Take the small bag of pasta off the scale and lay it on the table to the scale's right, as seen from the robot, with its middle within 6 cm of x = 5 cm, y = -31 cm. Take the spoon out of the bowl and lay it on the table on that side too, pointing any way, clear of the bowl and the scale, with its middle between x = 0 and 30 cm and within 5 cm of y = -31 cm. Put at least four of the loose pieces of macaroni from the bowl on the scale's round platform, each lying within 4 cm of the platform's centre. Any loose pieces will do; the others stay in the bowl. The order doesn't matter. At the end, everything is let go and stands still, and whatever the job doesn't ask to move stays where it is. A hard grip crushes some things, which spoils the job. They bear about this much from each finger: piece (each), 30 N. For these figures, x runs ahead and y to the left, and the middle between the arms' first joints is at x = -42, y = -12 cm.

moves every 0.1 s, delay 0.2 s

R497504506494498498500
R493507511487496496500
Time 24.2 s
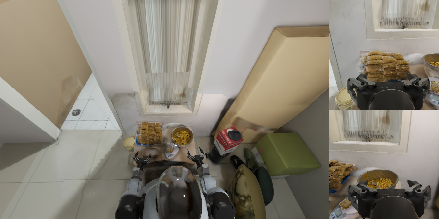C551 R555780372483527595598500517102e575760211 L452787369510530595599502489102e441760206

R490500517487495495500e536519542
R489498519487494495500e554514554
R489501519486493494500
R489500520487494494500
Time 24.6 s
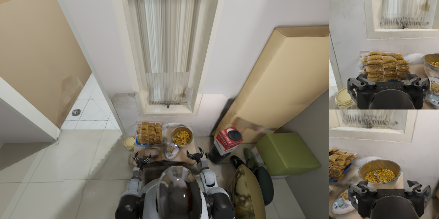C551 R553785375481546587598499522102e585763223 L452787369510530595599502489102e441760206

R491511516482492490500e625428621
R495515516480492488500e593422624
R502513519480493487481e562421617
R505509522482494488481e536425604
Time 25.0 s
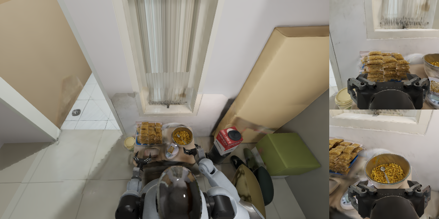C551 R546787381476562575595501530102e620752255 L452787369510530595599502489102e441760206

R503507524483494489469e518427593
R502506525483494490479e505424588
R503505525484495490470e496424581
R506503525486496491479e489427570
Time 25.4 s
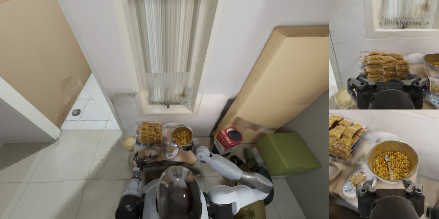C551 R542792385477580556592500539074e633729290 L452787369510530595599502489102e441760206

R506501523489496492487e485434557
R508497519495498494500
R506498514497499496482
R500503506495499497482
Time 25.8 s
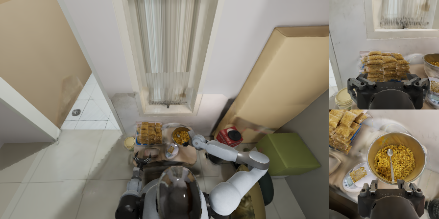C551 R541795390481590539590500544050e630707313 L452787369510530595599502489102e441760206

R499503508494498497487e484468524
R499502508495498497500e482464524
R503502510495499496500
R502501507496499497500
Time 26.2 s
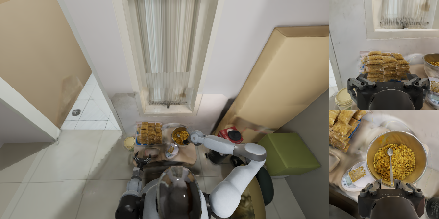C551 R541796392483594531589501547032e625697321 L452787369510530595599502489102e441760206

R502500506
R502500502e497492502
Re499494501
hold
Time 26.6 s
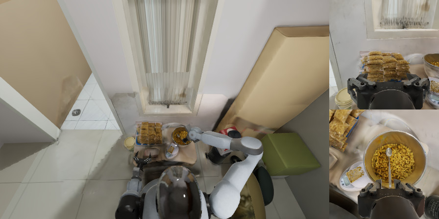C551 R541797395486595527588500547032e620690327 L452787369510530595599502489102e441760206

hold
hold
R500508506
R500517512
R500526513500501500500
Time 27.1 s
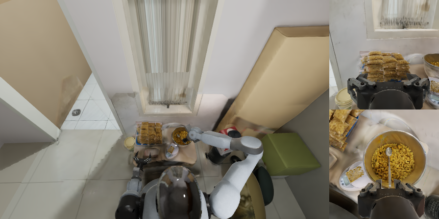C551 R541797395486595527588500547032e619689327 L452787369510530595599502489102e441760206

R500529511e482497516
R499528507e480493517
R502522507
R502513505
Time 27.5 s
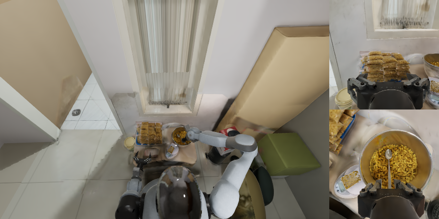C551 R539806400485595527588501547032e615691332 L452787369510530595599502489102e441760206

R502507501500500499468
R502502500500500500468e495492503
R501501500500500500479e495491503
R502500499500500499493
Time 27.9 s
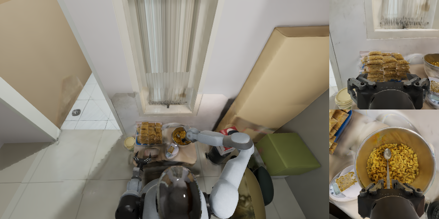C551 R539811401486595527588500547014e611690334 L452787369510530595599502489102e441760206

R501501499500500499493
R499501499500500500493
R499493500
R498486502
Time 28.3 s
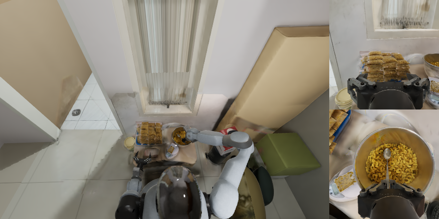C551 R540811402486595528589499546008e610688335 L452787369510530595599502489102e441760206

R498480504
R498478506e492473502
R499485505e492477503
R503493504
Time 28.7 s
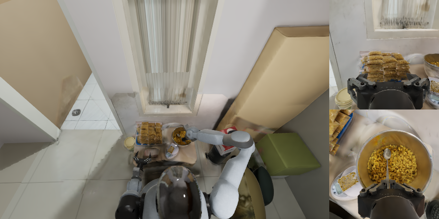C551 R539806402486595527589500546008e610686335 L452787369510530595599502489102e441760206

R502500501
hold
hold
hold
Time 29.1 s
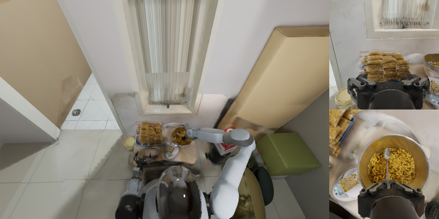C551 R539803403486595527589500547008e608681335 L452787369510530595599502489102e441760206

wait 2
R505491491502503499493
R510482481505506499493
R514472467507509498493
R516468458508511497493e525481473
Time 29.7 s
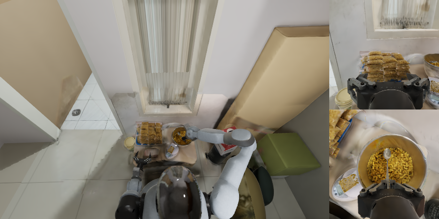C551 R541801401488595530590497543008e610679333 L452787369510530595599502489102e441760206

R512475458508509498493e522488476
R512485461507508498493
R513492463505508499493
R506495475503504500493
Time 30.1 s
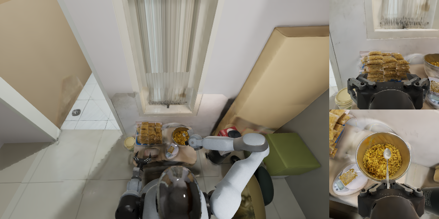C551 R548791388497590543596490528008e619675324 L452787369510530595599502489102e441760206

R507501476503505500493
R511505472505508500493
R512511461504508500493e514522488
R507509471502504500493e510518491
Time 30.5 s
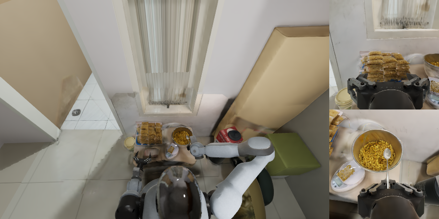C551 R552789378502587550598488517008e624676320 L452787369510530595599502489102e441760206

R504516475502505501493
R508520477505507501493
R509529466503507501493
R506521475500505500493
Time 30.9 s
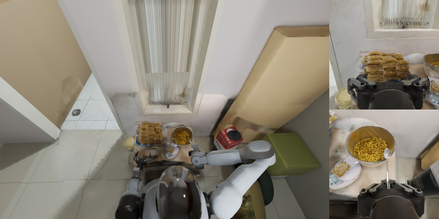C551 R556792369507583556599488507008e627683318 L452787369510530595599502489102e441760206

R502526484500503501493
R500531494503504502493
R503541490502506502493
R502528493501503501493
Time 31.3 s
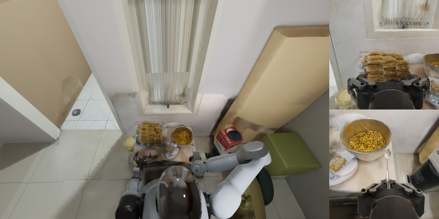C551 R558801362509580559599490499008e625690321 L452787369510530595599502489102e441760206

R501528499501503501493
R498531508503504503493
R497534509503504503493e495535500
R499525506502503502493e500529494
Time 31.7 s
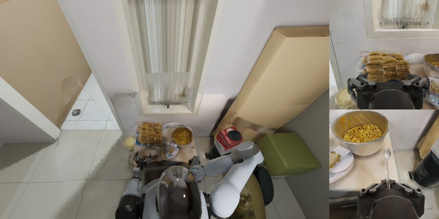C551 R558813361510579561599493492008e622700325 L452787369510530595599502489102e441760206

R499521505501503501493
R498517508501502501493
R497515509502501502493e500518494
R499512507e503518491
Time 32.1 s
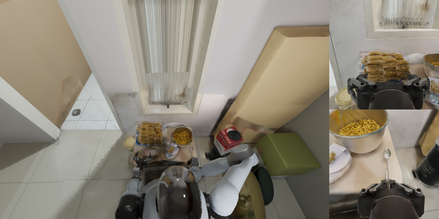C551 R557823364510577563599496488008e620710325 L452787369510530595599502489102e441760206

R501511503500502501493
R499508504
R499507504501501501493
R499507504e502514492
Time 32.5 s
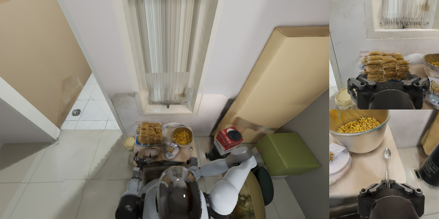C551 R556827367510577564599498487008e620715323 L452787369510530595599502489102e441760206

R499507504501501500493e503515490
R501507503
R501504501
R500501501
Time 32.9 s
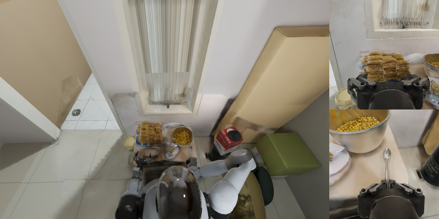C551 R555830368510576564599499486008e620718321 L452787369510530595599502489102e441760206

hold
hold
R500500501500500500514
R500500500500500500510
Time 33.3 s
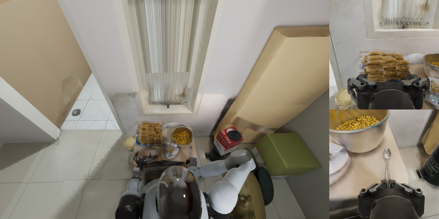C551 R555830369510576564599499486008e620719321 L452787369510530595599502489102e441760206

R497489503498503502507
R495478505495505503500e507493495
R478467512493508504514e498494505
R465464513491511505514
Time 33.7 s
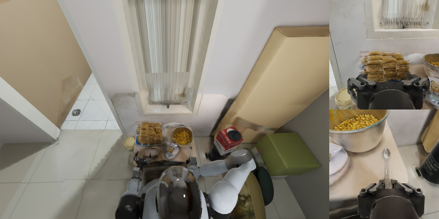C551 R555828368511578562599499483016e619719322 L452787369510530595599502489102e441760206

R455469516493508506525
R459478515495507504518
R466486511495506503512
R465487512495506503517
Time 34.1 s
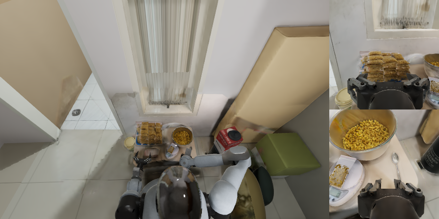C551 R543818371514586549595502470038e614717327 L452787369510530595599502489102e441760206

R467488512495507502515e468493525
R465488513495507503510e466489526
R467488515496507502515
R469489515496507501513
